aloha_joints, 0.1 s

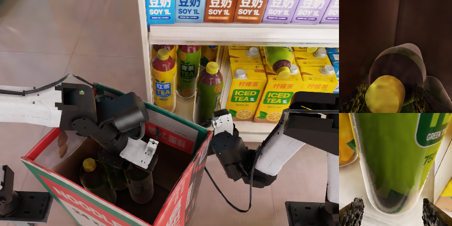R joints 69 112 29 56 48 19, 253 -118 174, 91 28 -29, 31 -95 5, 58. L joints -74 89 67 -50 0 40, 94 89 247, 9 -31 -95, -90 38 -21, 45. Camera -267 -15 925, 60 2 -80, 4 -100 0
[-1.297, 1.548, 1.177, -0.865, -0.008, 0.690, 0.48, 1.209, 1.961, 0.505, 0.983, 0.840, 0.327, 0.62]

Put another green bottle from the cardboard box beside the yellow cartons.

[-1.294, 1.550, 1.179, -0.854, -0.010, 0.691, 0.48, 1.218, 2.024, 0.482, 1.085, 0.843, 0.352, 0.48]
